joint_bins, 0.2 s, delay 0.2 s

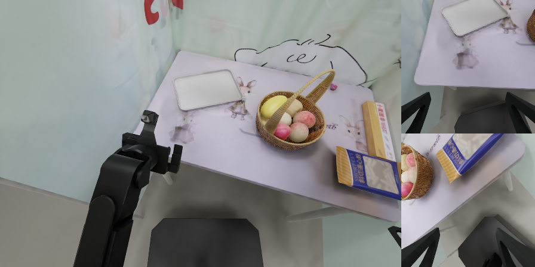R joints 44 2 -51 -120 -63 -8 58, 201 -436 171, 62 -6 -78, -67 -56 -49, 74. L joints -14 -4 -10 125 2 -4 -65, 433 133 210, 69 -18 -71, -25 -97 0, 99. Torso joints 13. Base. Camera 218 24 648, 50 0 -87, 0 -100 0

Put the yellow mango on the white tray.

128 128 128 128 128 128 128 187 128 128 128 128 128 128 128 252 128 136 126 131
